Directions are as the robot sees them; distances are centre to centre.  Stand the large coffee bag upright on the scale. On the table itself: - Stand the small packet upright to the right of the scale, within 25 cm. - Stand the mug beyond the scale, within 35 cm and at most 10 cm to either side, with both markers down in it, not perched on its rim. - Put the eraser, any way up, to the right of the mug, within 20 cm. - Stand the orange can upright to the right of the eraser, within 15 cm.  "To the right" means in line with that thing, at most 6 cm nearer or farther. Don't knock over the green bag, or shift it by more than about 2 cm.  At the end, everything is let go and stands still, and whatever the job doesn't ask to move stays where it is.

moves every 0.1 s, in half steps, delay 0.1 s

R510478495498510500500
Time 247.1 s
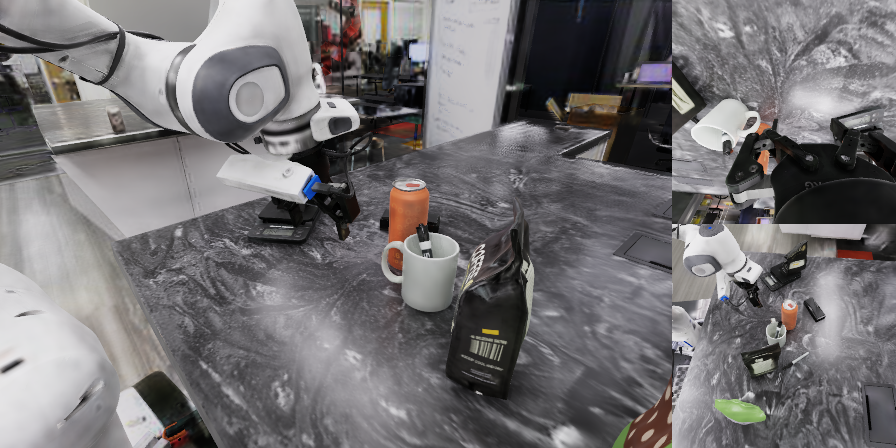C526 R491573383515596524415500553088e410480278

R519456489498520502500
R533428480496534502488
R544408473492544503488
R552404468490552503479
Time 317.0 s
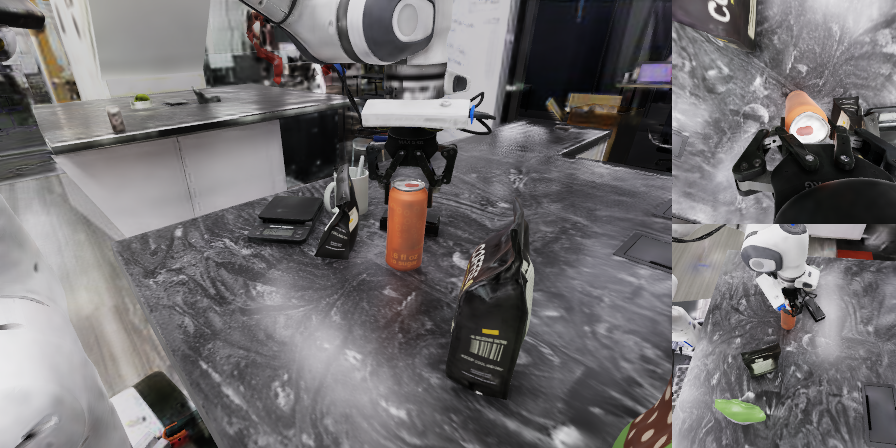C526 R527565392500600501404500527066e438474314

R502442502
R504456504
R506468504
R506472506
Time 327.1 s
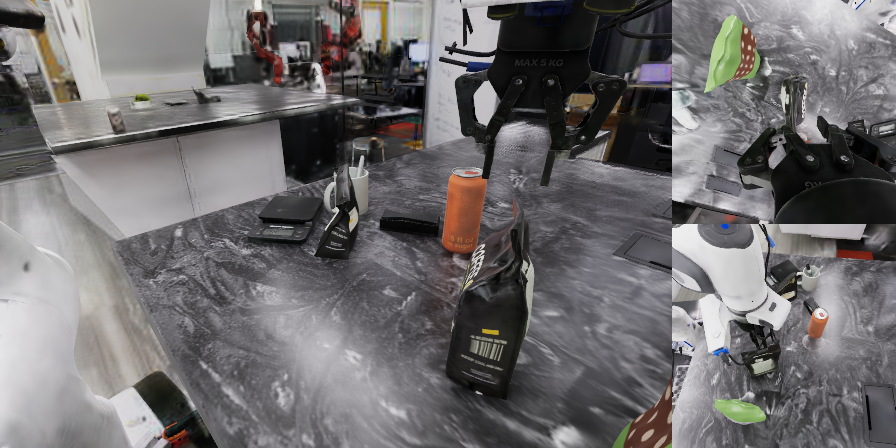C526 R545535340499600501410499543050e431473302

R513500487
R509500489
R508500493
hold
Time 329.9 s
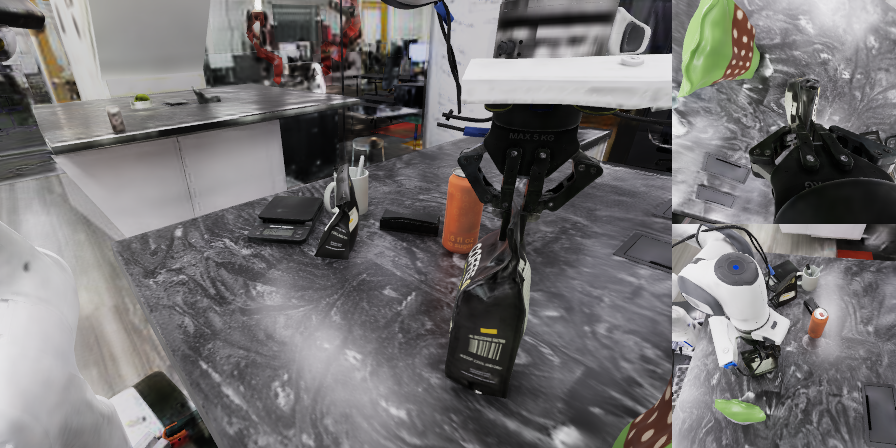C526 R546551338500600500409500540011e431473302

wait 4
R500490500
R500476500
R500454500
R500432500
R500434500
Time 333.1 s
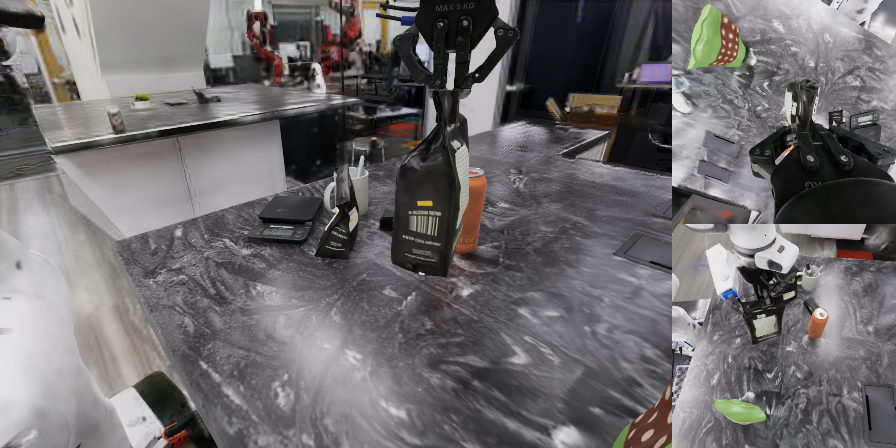C526 R530522360501600498409502541011e427473302

R454454576
R454456576504500504490
R454458578
R454462580
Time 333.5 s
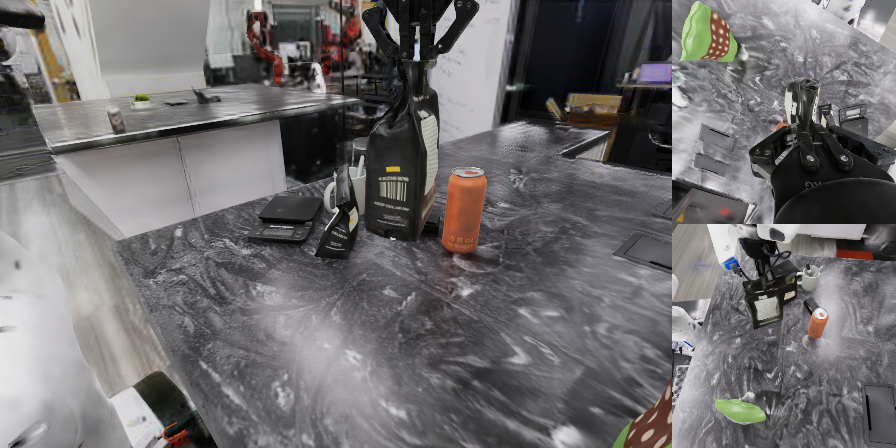C526 R522515370502600499409502540011e427473303

R456466582
R456470585
R456472587
R456474587
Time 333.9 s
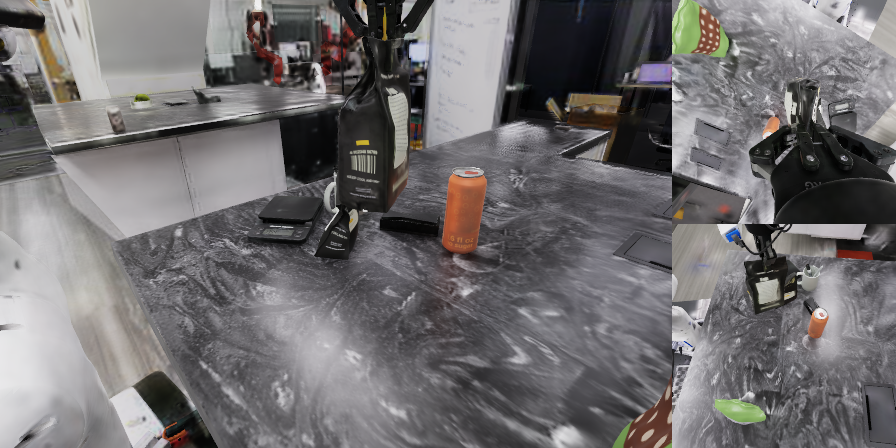C526 R513509380502600499408502540011e427473305

R455476590
R455480590
R453484590504498506490
R453488592502498506490
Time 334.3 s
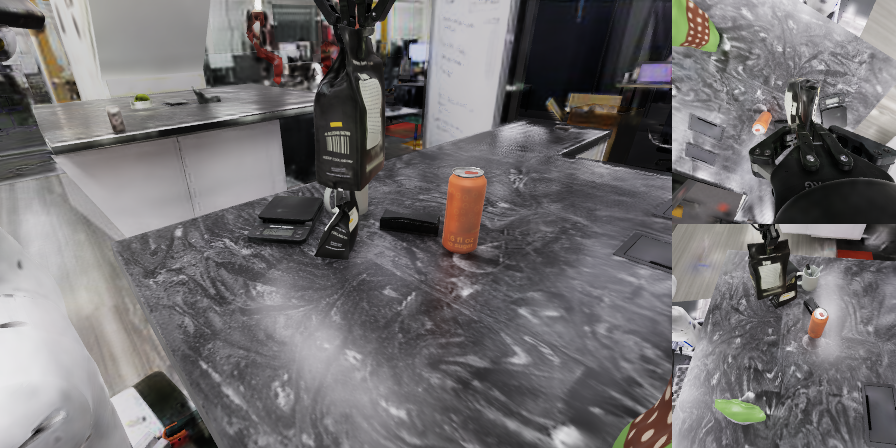C526 R505506390502600499408502540011e428473308

R453490592
R453496592
R453500594
R453504592
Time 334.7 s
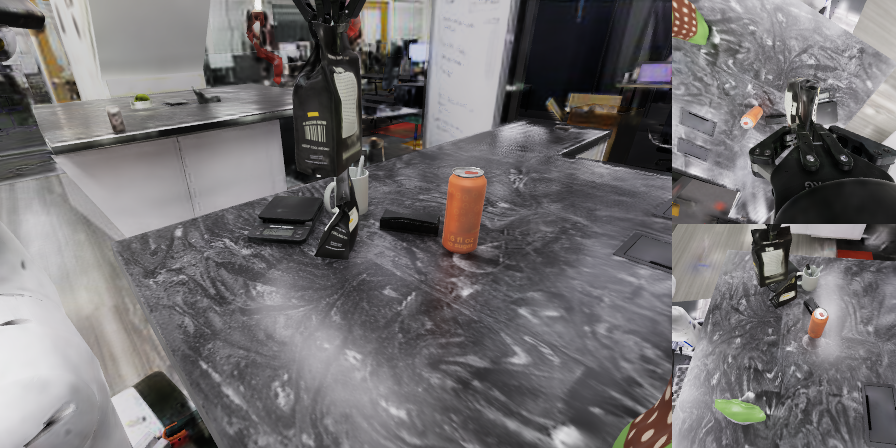C526 R496504402502600499408502539011e430474311

R453508592
R453514592
R455518592
R457526593
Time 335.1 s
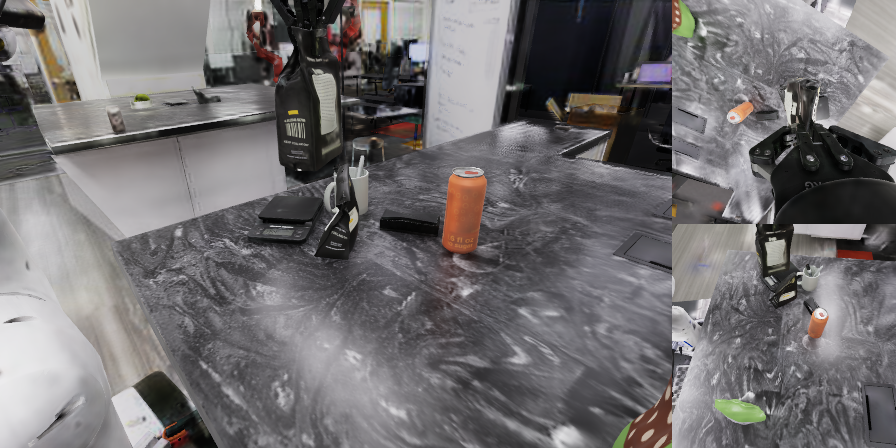C526 R488506413501600499408502539011e432474316

R461530595
R465536595
R469542597
R475548594
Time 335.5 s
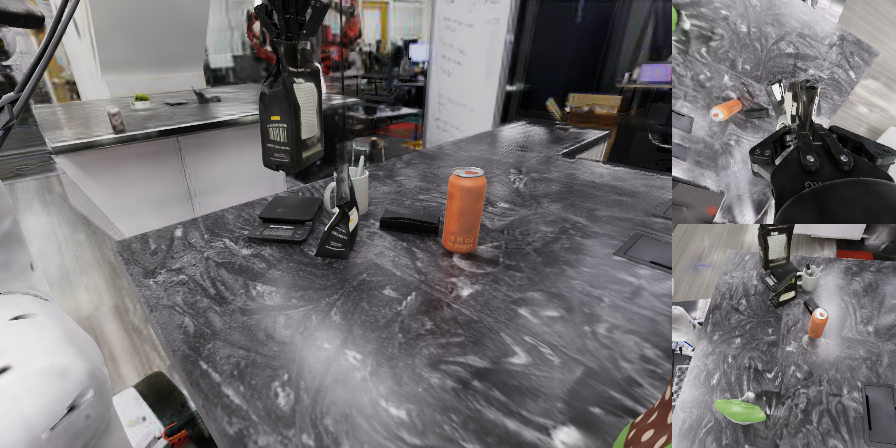C526 R480510423500600498408500539011e434475321

R479554592
R482560588
R484566583
R488574575
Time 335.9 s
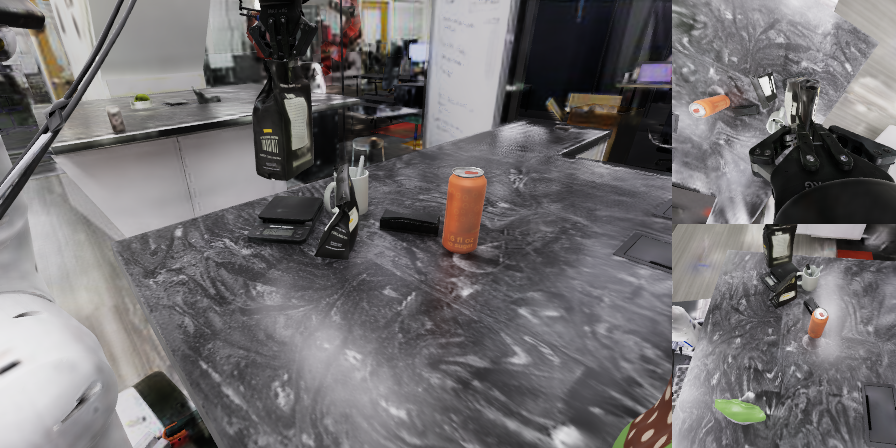C526 R474518434499600498408500539011e436477326

R491582569
R496586554
R499582542
R500572530
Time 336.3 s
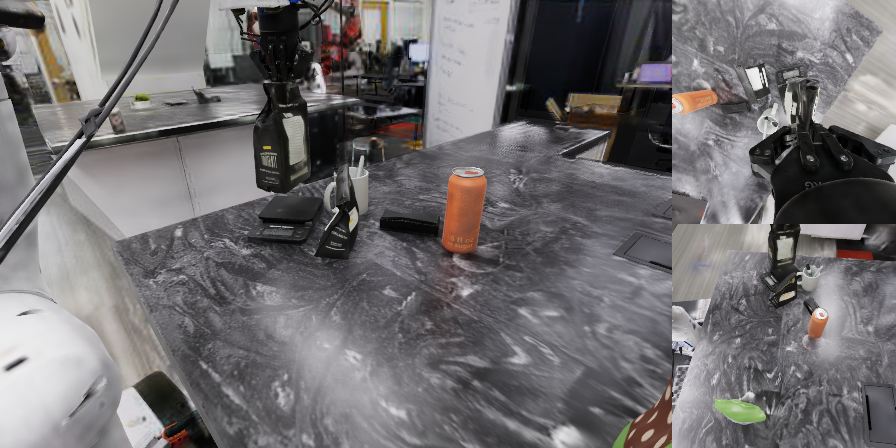C526 R471529442499600498408499539011e438478331

R503562520
R503552514
R505544510
R505538510
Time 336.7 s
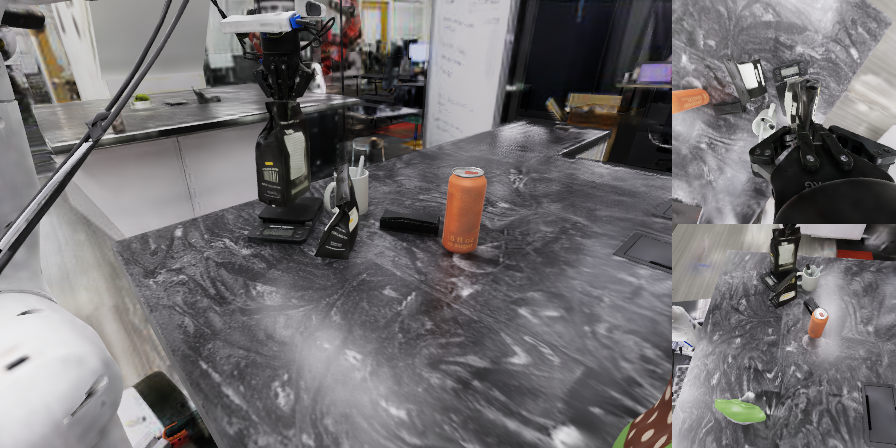C526 R471537445498600498408499539011e438479332

R505534508504500496490
R505532508504500496490
R504530506
R502530506
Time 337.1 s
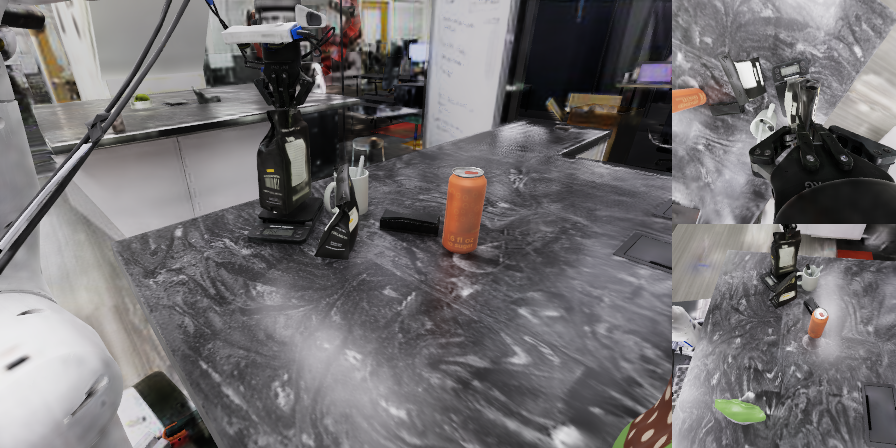C526 R471540445499600498408499539011e438479332

R504526504
R504520504504500498536
R504514504504500498536
R504512504504500498534
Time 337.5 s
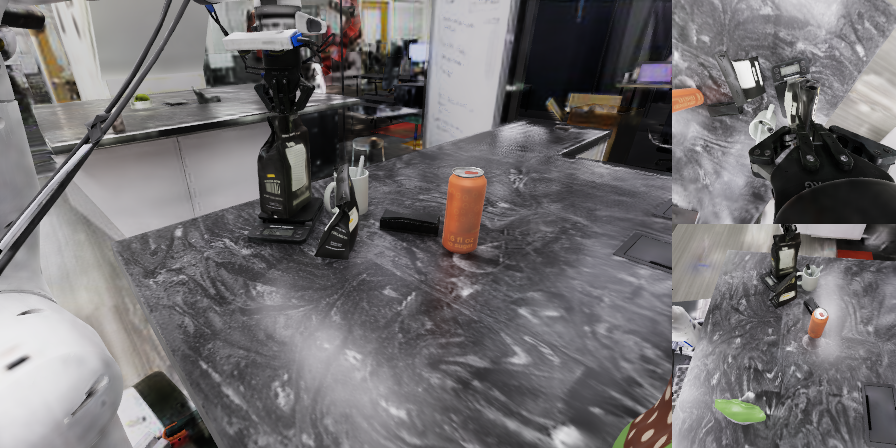C526 R471543445499600498408500539016e438479332

R504512502504500498525
R504514502504500498516
R504516500502500498508
R504512498
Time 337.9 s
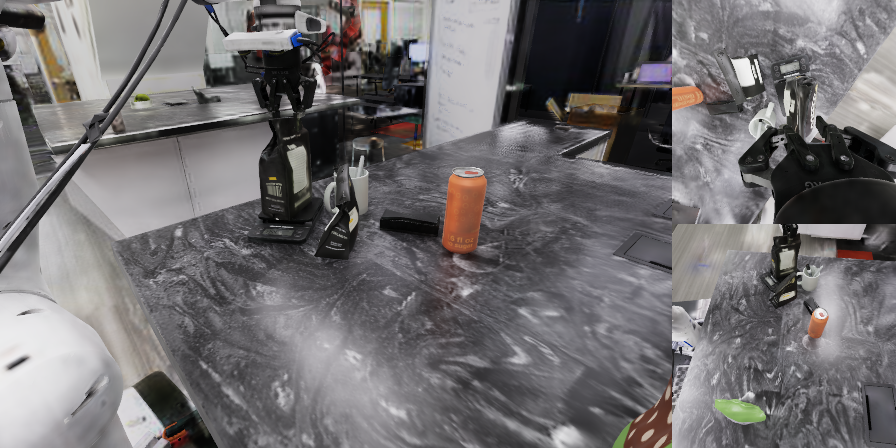C526 R471543446499600500408499539046e438479331

R504508496
R502502496
hold
hold
